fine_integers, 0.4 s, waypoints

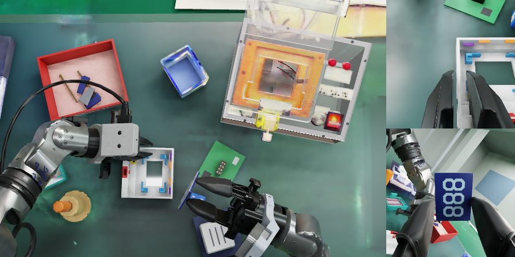R 181 -30 181, 33 91 26, 67 -42 61, 36. L 260 53 25, -3 -78 -63, -100 4 0, 12. Camera 169 -15 859, 15 -2 -99, -1 -100 1
18120,-2988,18052,-9793,-13842,-21303,3567,26022,5280,2469,16542,-17170,7912,1205

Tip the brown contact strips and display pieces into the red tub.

18106,-2920,18037,-9794,-13795,-21335,3232,26164,5293,2555,16578,-17179,7903,5980
